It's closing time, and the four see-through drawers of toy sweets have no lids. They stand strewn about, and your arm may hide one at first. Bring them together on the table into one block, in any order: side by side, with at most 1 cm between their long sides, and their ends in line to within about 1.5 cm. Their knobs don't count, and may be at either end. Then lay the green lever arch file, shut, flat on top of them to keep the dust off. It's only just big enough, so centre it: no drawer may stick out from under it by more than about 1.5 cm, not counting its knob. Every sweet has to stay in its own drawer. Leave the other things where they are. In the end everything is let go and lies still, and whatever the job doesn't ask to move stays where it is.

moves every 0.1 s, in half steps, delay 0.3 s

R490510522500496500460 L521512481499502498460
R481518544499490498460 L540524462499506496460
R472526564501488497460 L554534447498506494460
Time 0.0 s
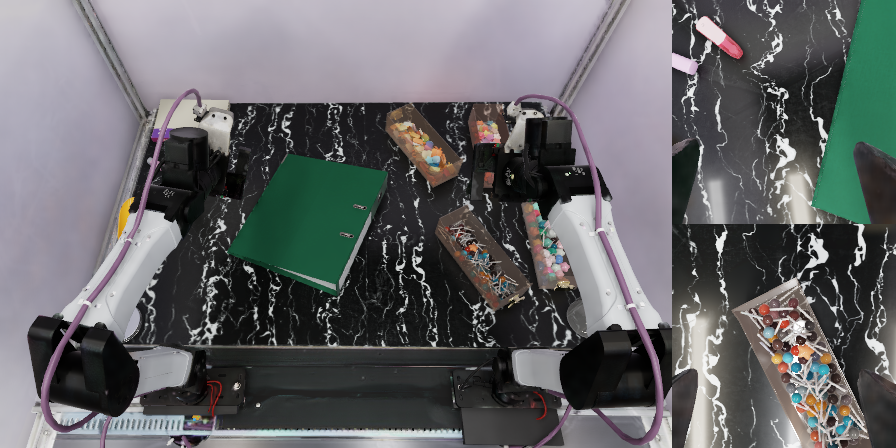C559 R571681379491573568599510503087 L436680392500553585596522486087

R465522579505484496483 L560528440501506491479
R461504588511482496488 L555520444503502491484
R463490594518482496500 L552520445505500488494
R463488598518482498500 L550524448503498489500
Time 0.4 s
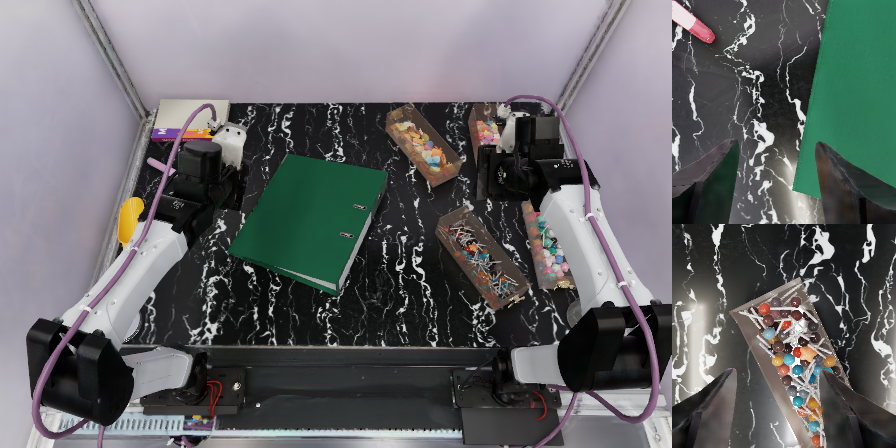C559 R568689384489578562599510505036 L444687385506557582595521479034

R462492597518480498500 L550524448505496488500
R460494595516480499500 L552522452505496488500
R457496594516478499500 L550524452505496488500
R455496593515478499500 L548524455506496487500
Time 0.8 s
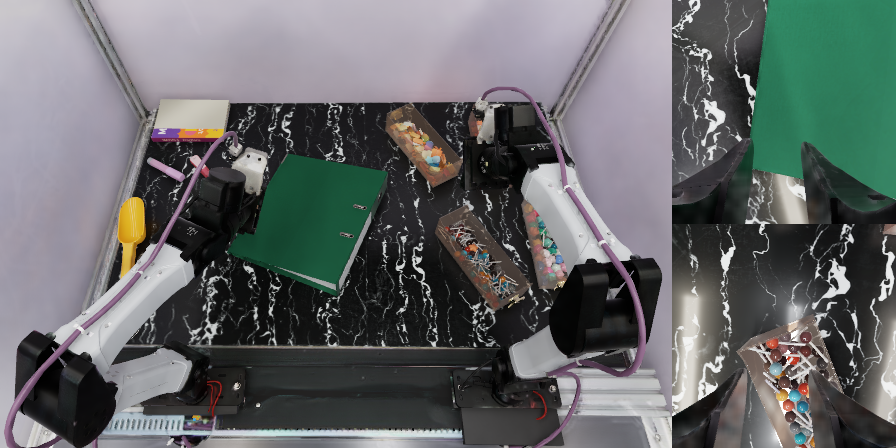C559 R564693394487578561599507512033 L454693375512558580594518473029

R454496591515478499500 L547526457506494485500
R454496591515478499500 L550528459506494485500
R454498591515478499500 L548528461506494485500
R453498589513478500500 L549530463508494485500
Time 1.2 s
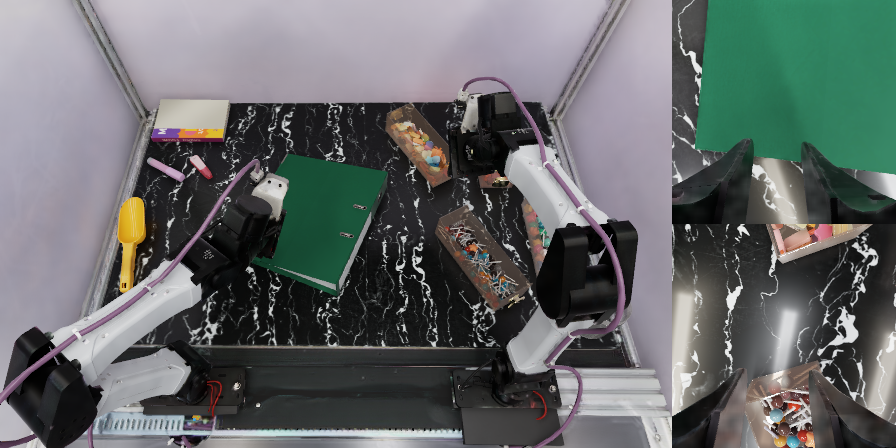C559 R560698406483578560598506520033 L463699365517560578593516467029

R453500589513478502500 L549536463506492485500
R453502587513478500500 L549540463506492485500
R453504583511478501500 L550542465504492486500
R451504583511478501500 L550542465504492486500
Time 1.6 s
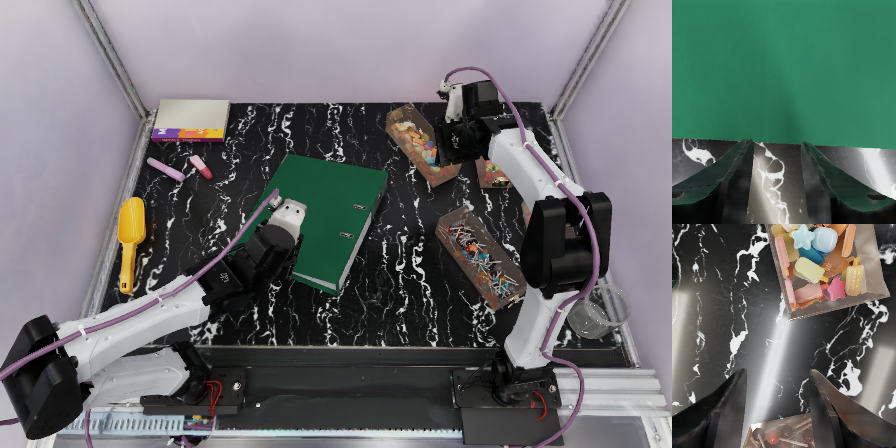C559 R555702417480578559596504527033 L472706356523559577592512463029

R453504581509478501500 L550540467505492484500
R456506571506478500500 L549538469505492484500
R463502548504482501500 L534524483506492485500
R468502536503482501500 L530516488506490485500
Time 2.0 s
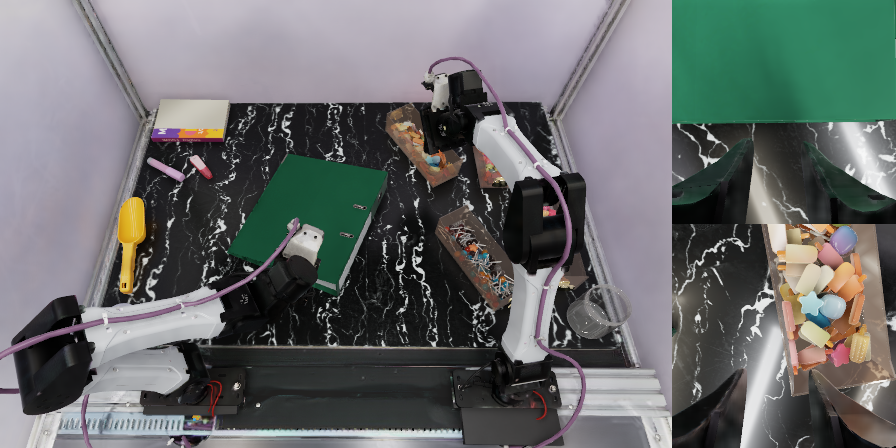C559 R550706430476576560594503534033 L480715348527560575591510460029

R469500529503484501500 L525510492506490487500
R469496533504486501500 L524514490507492489500
R472498530504486501500 L520516489506494492500
R473500521503488501500 L515512493506492492500
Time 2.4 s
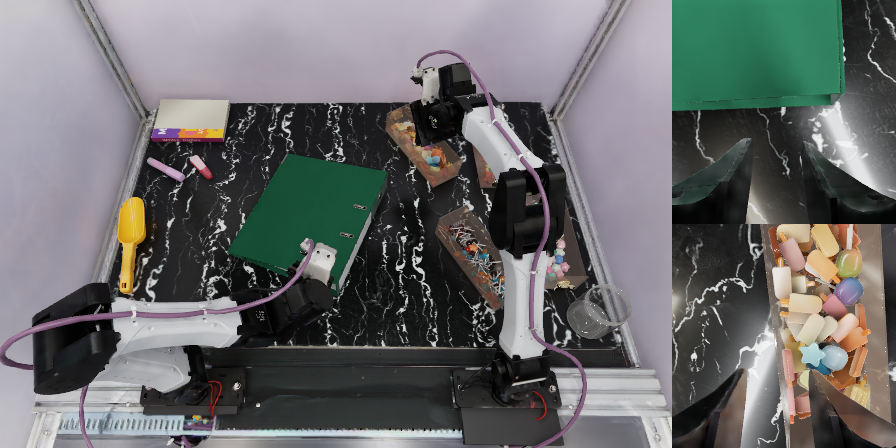C559 R547708437473576559592502539033 L486719344530559575591506459029

R475498519501488502500 L512506498506492492500
R476494518503488501500 L511504501504492492500
R476492518503490501500 L508506499504492494500
R477496514503490501500 L506506500504492494500
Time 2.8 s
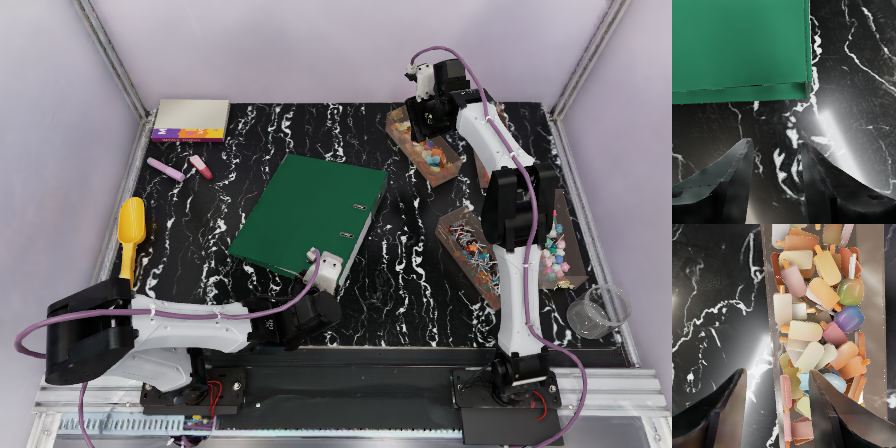C559 R545710440472576558591501542033 L489723340531559575591505458029

R477496512501490502500 L508506498504494494500
R480494509503490503500 L503502503504494494500
R481492506503492503500 L500498506505492496500
R482490504503492503500 L496498508506492498500
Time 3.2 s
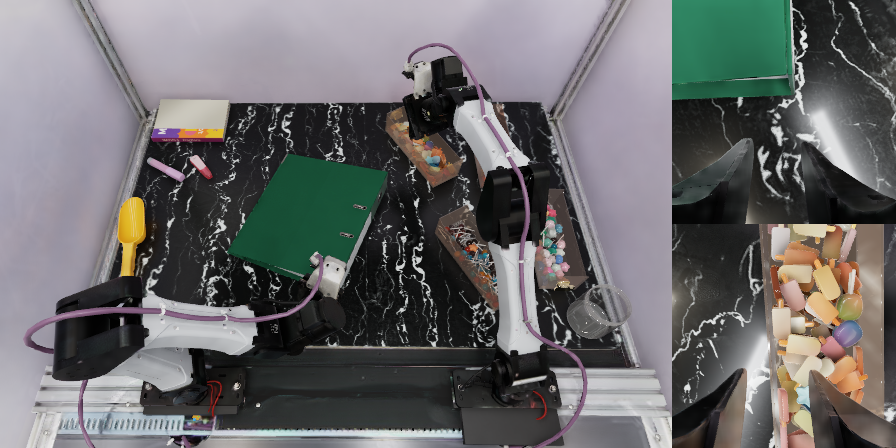C559 R544711443472577558590500543033 L491724339532559574591504458029

R484490503503492503500 L496498508506492498500
R484490503503492503500 L496498508506492498500
R484490503503492503500 L496496508506494498500
R484490503503494503500 L496496508506494498500
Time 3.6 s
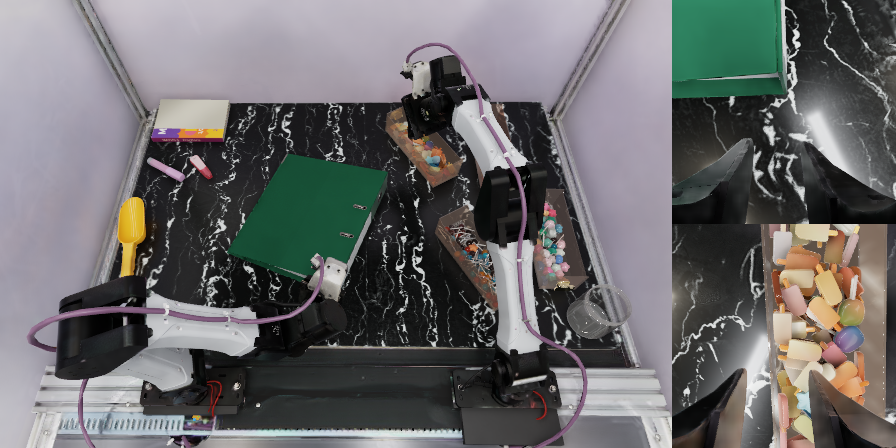C559 R544711443471577558590500544033 L492724339533558574591503458029

R489492504 L497498505
R492496502 L497500503
hold
hold
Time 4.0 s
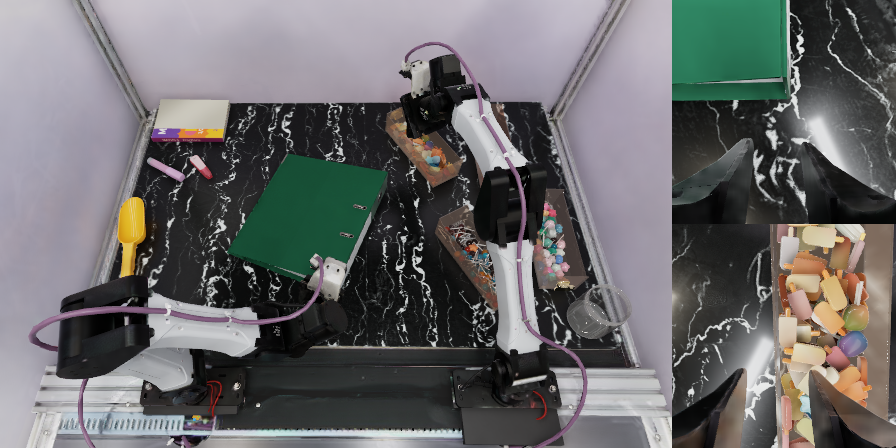C559 R542710443469576558588501547033 L492724340531556577592503460029

hold
hold
hold
hold
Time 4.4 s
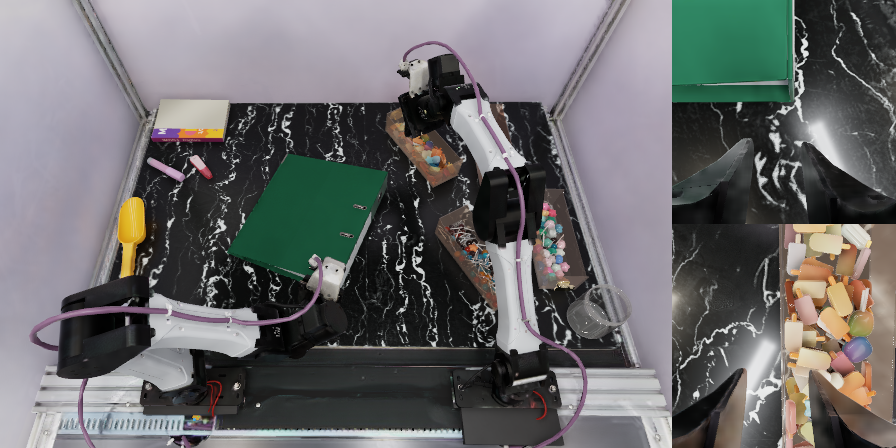C559 R541710444468575557588501547033 L491724340531556577592503461029

R502514499 L509508508
R502530499 L520514515
R502546499500498500500 L525520525
R504556499 L530516532
R501532504 L530500528
R502526508 L536492526499506492500
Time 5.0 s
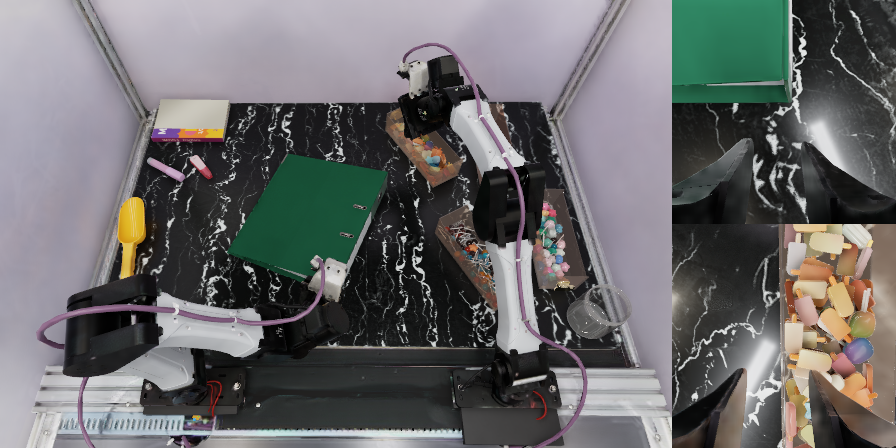C559 R541714443468576556588502547033 L492727341529557577592505462029

R501520508506500500500 L539490523499508492500
R502530506 L540492525499506492500
R503522503 L536490520498506494500
R503520503 L535488518500506494500
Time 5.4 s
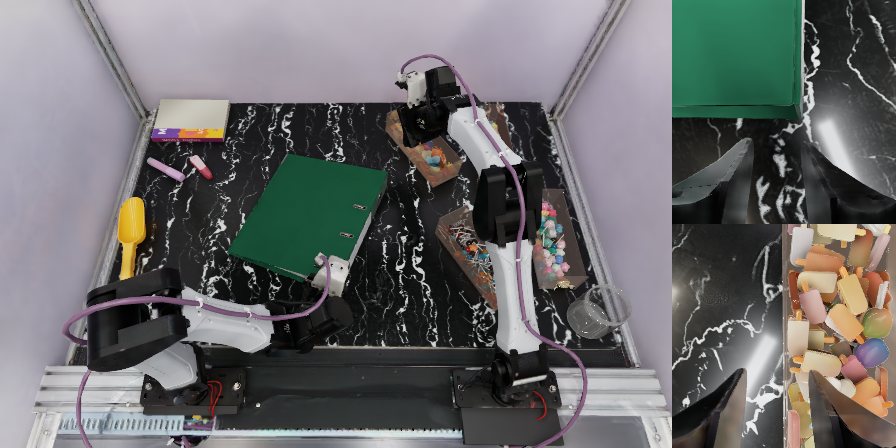C559 R541719443468576556588502548033 L492730344528557578593506463029

R503522503 L533486519499506492500
R504528501 L532490519500506494500
R504528501 L530492520498506494500
R504528501 L532492519498506494500
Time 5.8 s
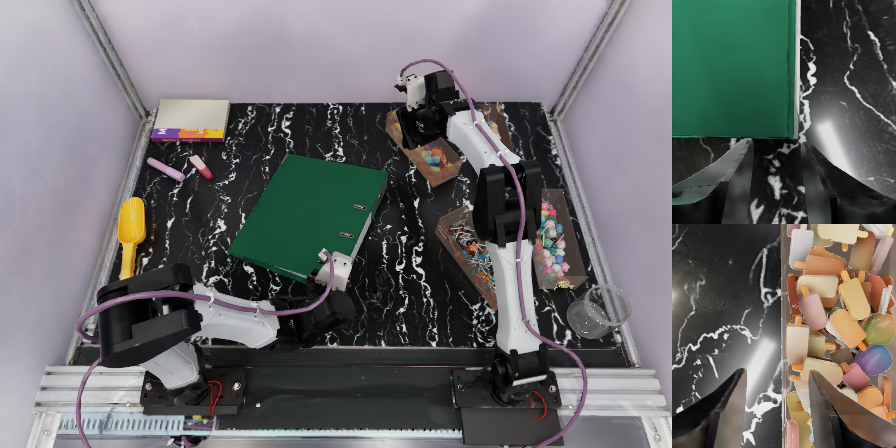C559 R541721443468576557588501548033 L494731347528557578593505463029

R504526501 L533488517500506494500
R504524499 L529486512500506494500
R504518499 L528484508500506494500
R504518499 L525484506500506494500
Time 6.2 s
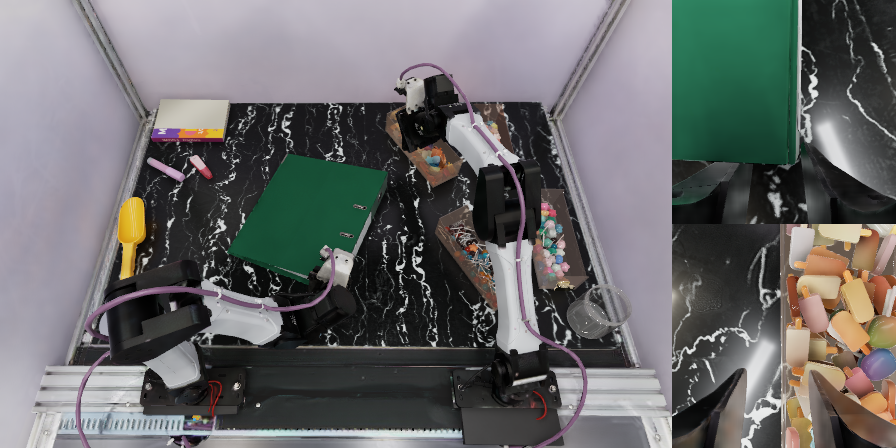C559 R541723443468576557588501548033 L495732349527557577593506463029

R503518497 L525484506500506494500
R503518497 L525484506500506494500
R505514496 L523484507500506494500
R504508499 L520484508500504494500
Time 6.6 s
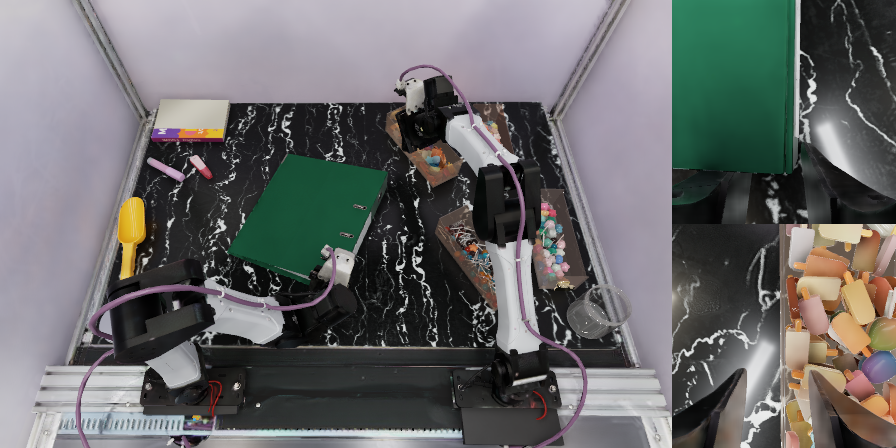C559 R541723444468575557588501548033 L495732349528557577592506462029

L515488506
R503498503 L508492504
L503494503
L501496502
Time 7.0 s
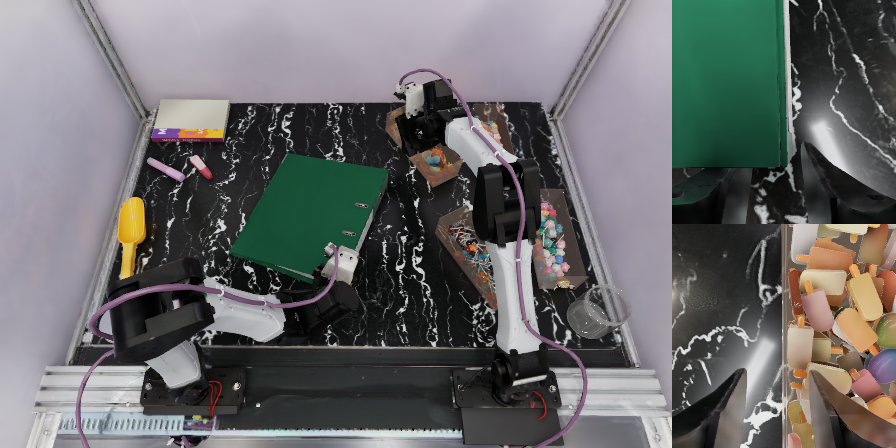C559 R541726443468576557588501548033 L498731349531557576592504460029

hold
hold
hold
R502498499500500500467 L500504500
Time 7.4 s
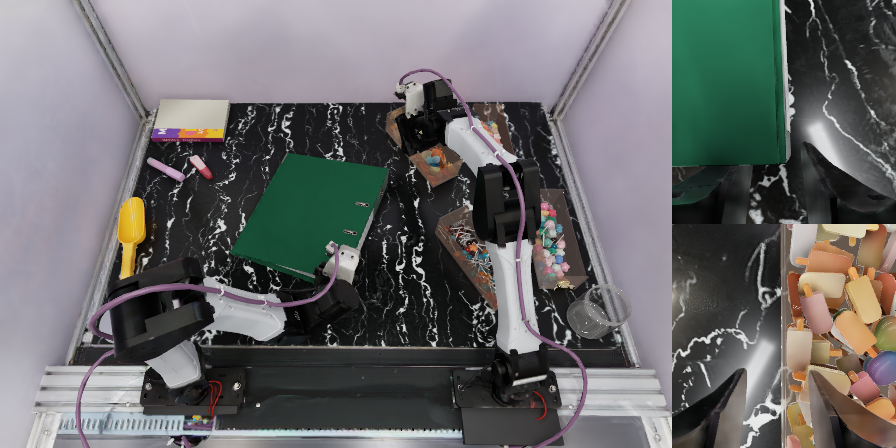C559 R541725443468576557588501548033 L498731349532557576591503460029

R502498499500500500467 L501508502
R500488500500500500480 L503512503500494500500
R499476498 L504518505500492500500
R499476498 L501516504501492502500
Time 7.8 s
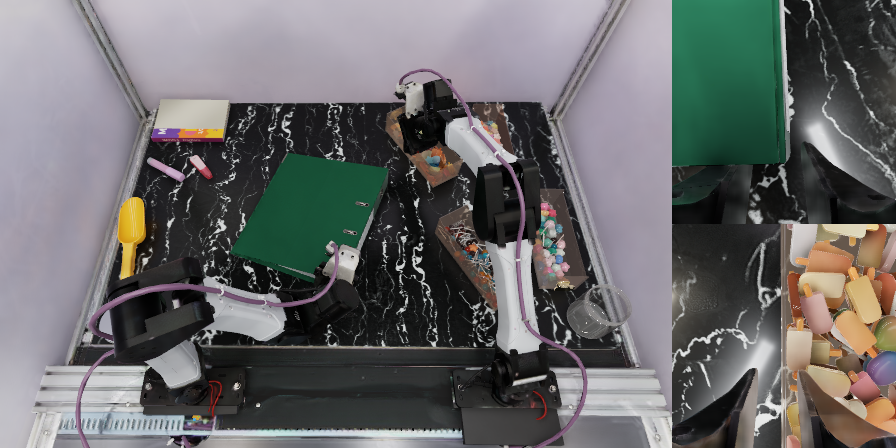C559 R541725443468575557588501548002 L499731350532556576591502460029

R499466498 L496512501501492502500
R499460498 L494508500501494502500
R497456499 L491506499501494502500
R499452503 L493506498
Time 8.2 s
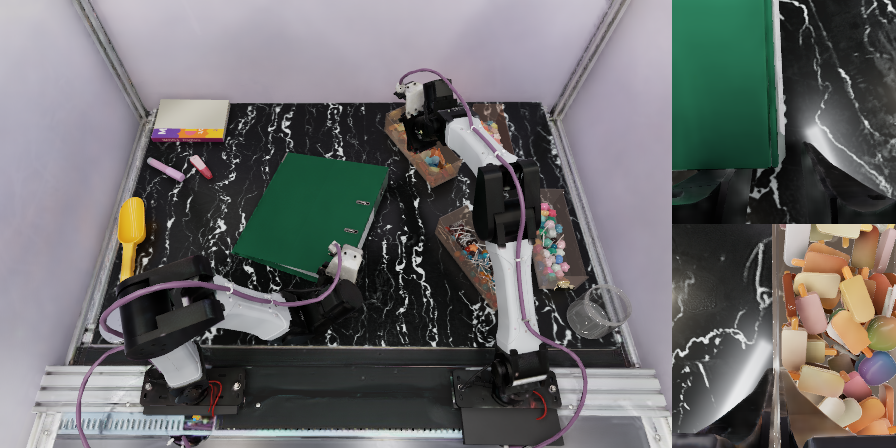C559 R541725443468576557588501548002 L500732350531556576592502461029

R497448505 L492506501
R497444509 L492506501
R495440512507500502499 L492506501
R495442516509500503499 L493506498
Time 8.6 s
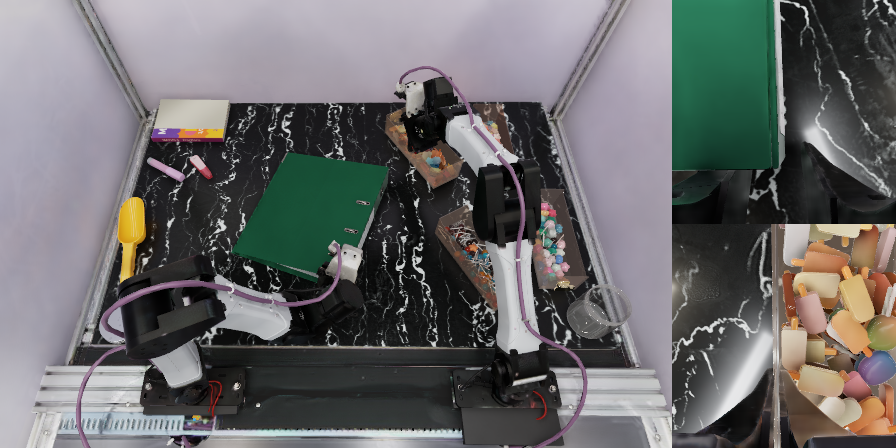C559 R542724442469578554588502548002 L500732350531556577592502462029

R496446520511500503499 L495506497
R496450520512500505499 L497504497
R496450520512500505499 L497504497
R495448523514500504499 L497504497
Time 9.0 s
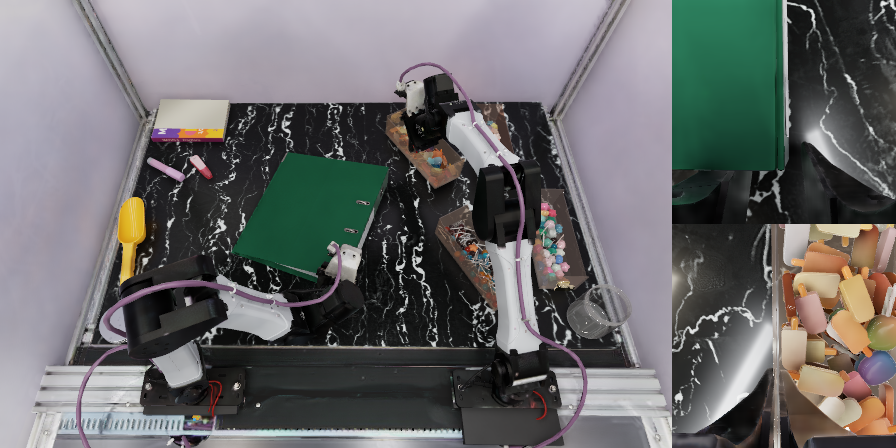C559 R542723441469579552588502548002 L499732351529555578593502464028

R493448523514500504499 L497504497
R493452523514500504499 L497504497
R495464516511500503499 L497504497
R497478509507500502499 L497504499
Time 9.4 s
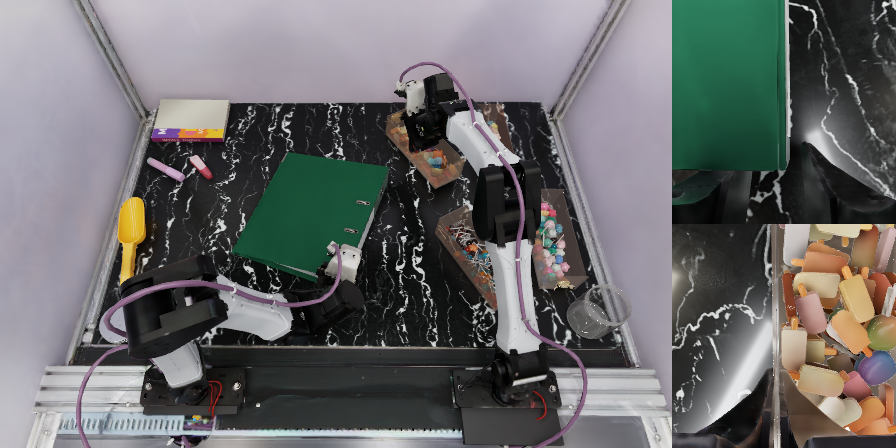C559 R542722441469579553588502548002 L499732351529555578593502464028

R497486505
R499486504
R499486504
R497486503
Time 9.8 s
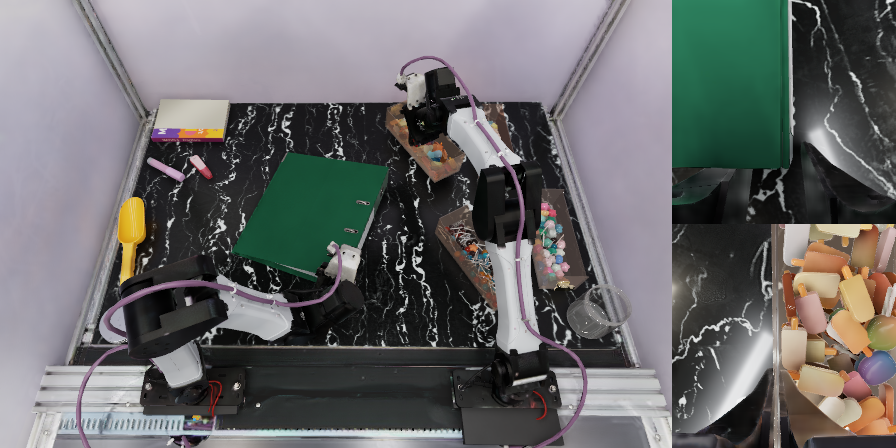C559 R542719443468577555588501548002 L499732351528556578593503464028

R499488503
R498490501
R500490500
R499492498
R499492498
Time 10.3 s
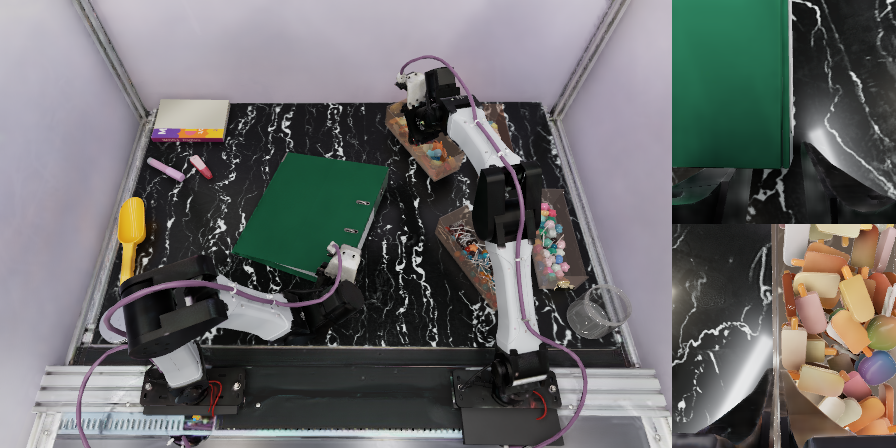C559 R541718443468576556588501548002 L499732351528556578593503464028

R499492498
R499492498
R501492497
R501494497
hold
R499502496
R501508496
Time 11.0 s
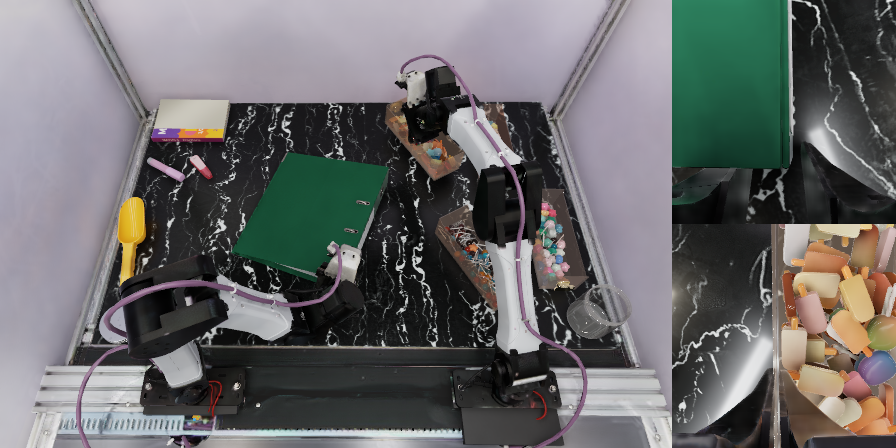C559 R541717444468576557587501548002 L499733351529556578593503464028

R501510496
R501508497
hold
hold
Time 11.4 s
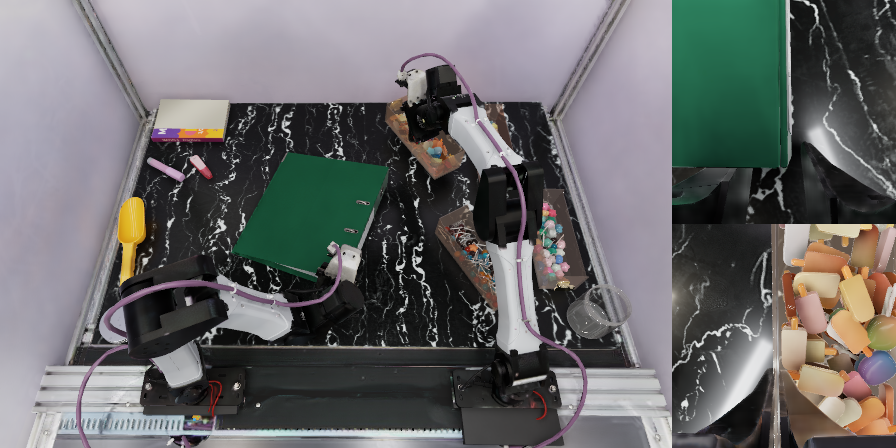C559 R541717443468576557587501549002 L499733351529556578593503463028

hold
R512502505500512500499 L499500498500500500471
R521504508500522500499 L500500500500500500471
R532506508500534500499 L500500500500500500483
R540504512501540497499 L490504501
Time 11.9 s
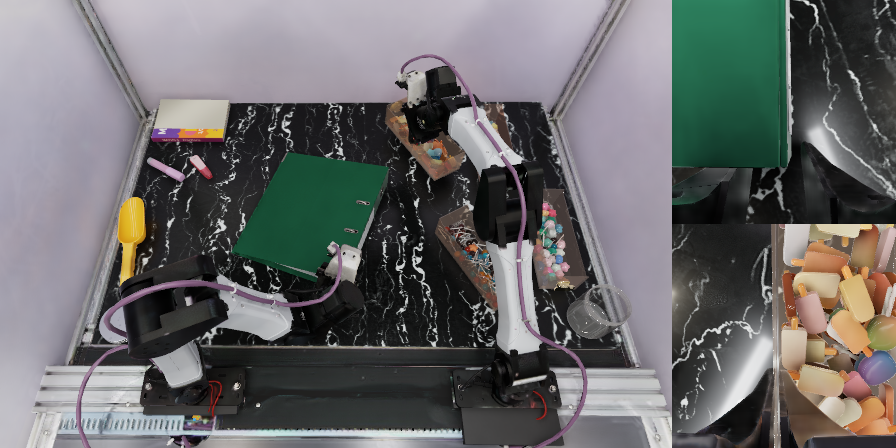C559 R541717443468576556588501548002 L499733351529556578593503463017

R545498515503544497499 L490498503497500505500
R548494518505546496499 L490492503496500506500
R550492519505546496499 L492486502494500506498
R554494518505548496499 L492480502492500509498
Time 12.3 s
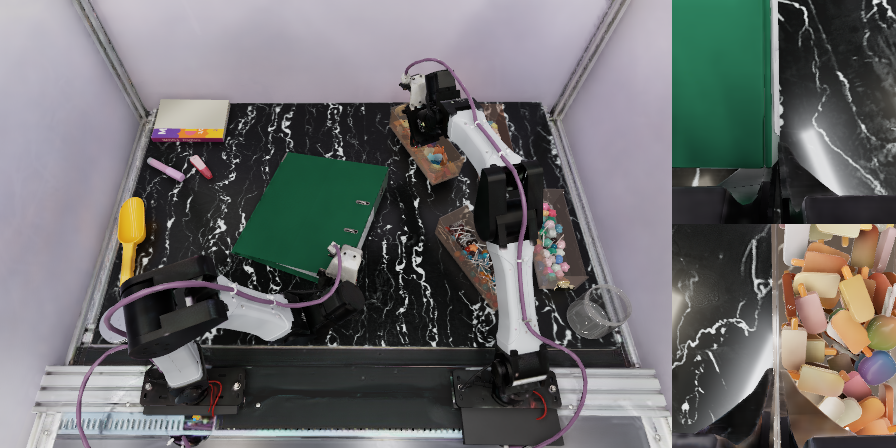C559 R544720443474577558593503537002 L500732350530556577593501463003

R559496519505548496499 L493474504492500509498
R563498517505550496499 L493468504492500509498
R564504515503542495499 L493470504494500506498
R561506512503532495499 L495472504496500506498
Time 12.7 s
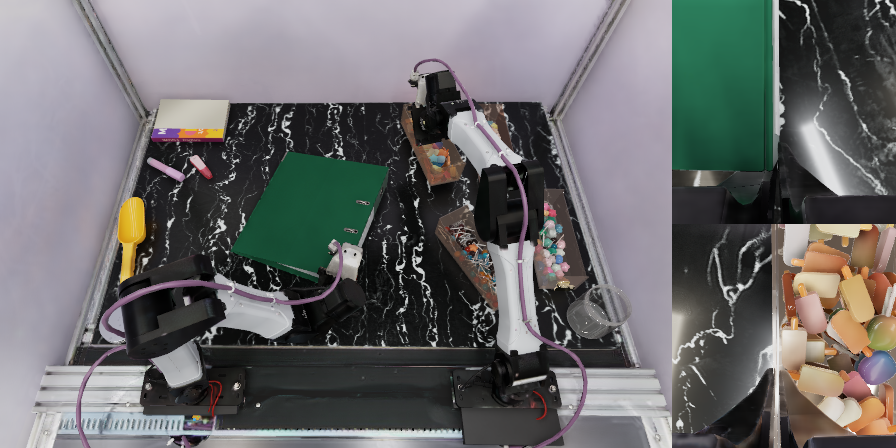C559 R547720444485577562598503520002 L500732350529559575593501463002

R556510509502524493499 L495478504
R549514507502518493499 L495480504
R544514505502514493499 L495480504
R540512506502514493499 L495478504
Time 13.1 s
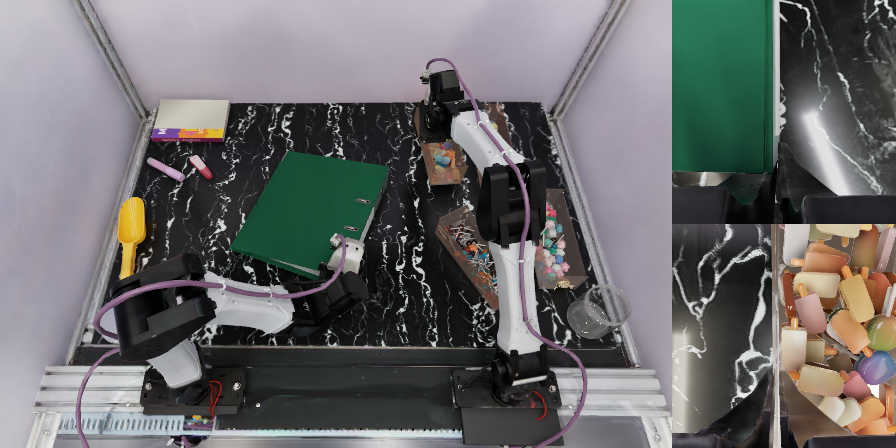C559 R553720446493577564600504506002 L500730350528562574593502464002

R540508506502512493499 L495478504
R540502508504512494499 L495476504499502503498
R536502507504512492499 L497478503
R531502505502510493499 L497478503
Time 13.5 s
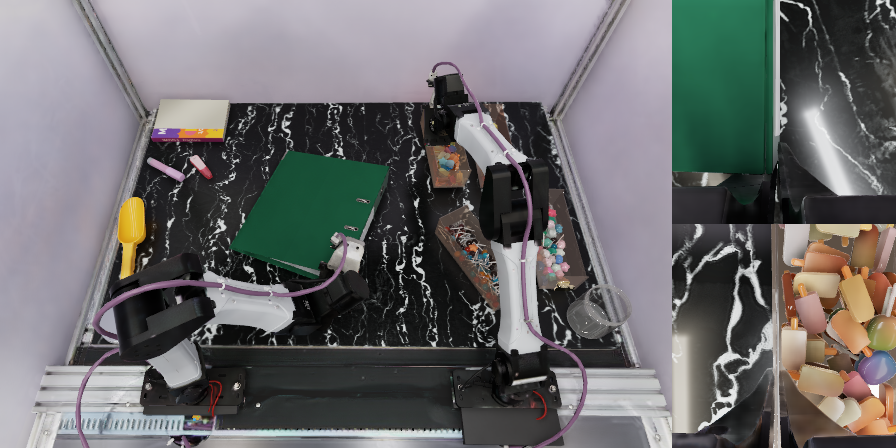C559 R556723445495577563600504503002 L500730350527562573593502464002

R525496506502510493499 L497480503
R523496507502508493499 L497482503
R523494507504508494499 L497484503
R523496507504508492499 L499486503
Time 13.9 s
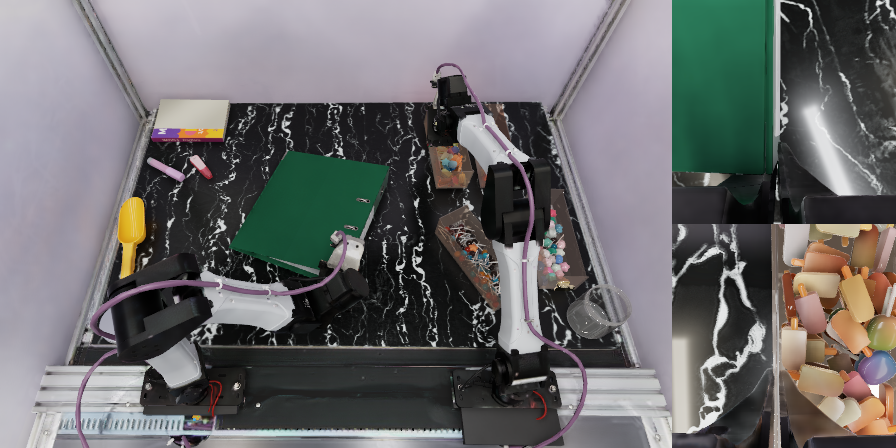C559 R558723446496577564600503502002 L500729351527563572593501464002

R521496506503508495499 L499490504
R518496505503506495499 L502492506
R511498503 L504492505
R504498501 L504494505
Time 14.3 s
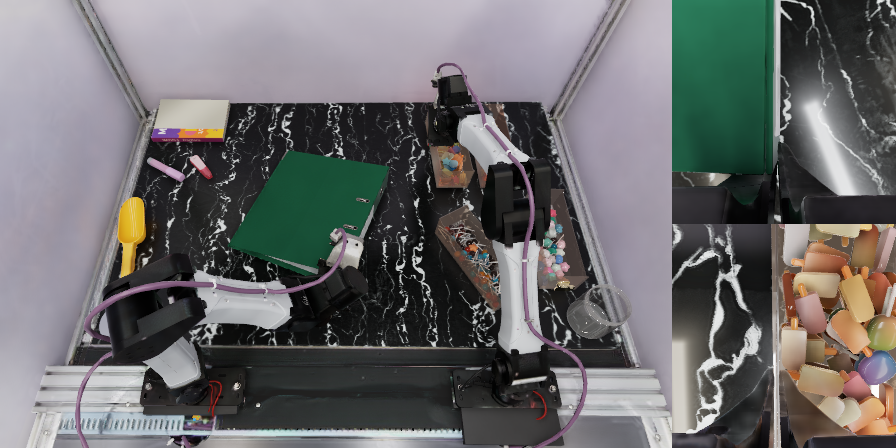C559 R559723446498576565600502500002 L499728350527564572593502463002

L504494505
R496500499 L504494505
R495500497 L503494503
R495500497 L503494503
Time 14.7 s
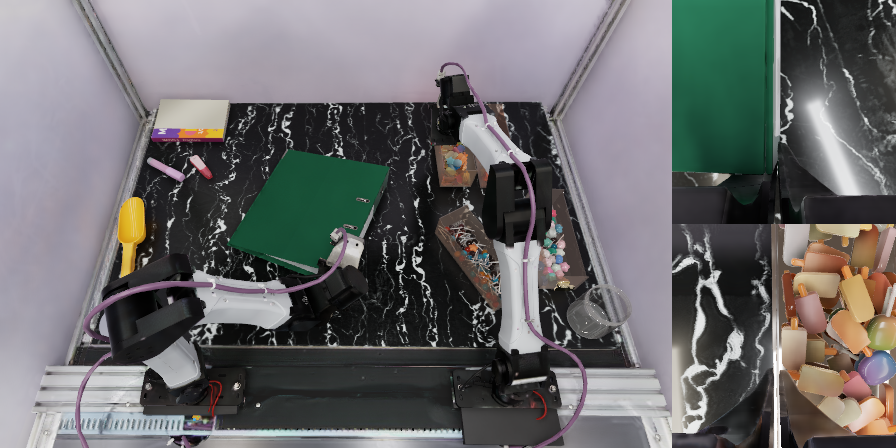C559 R561723447501576565600500498002 L499728350527564572593503463002

R495500497 L505494503
R495500497 L503494503
R495500497 L503494503
R496500499 L503494503
L503494503
L503494503
R506506500 L503494503
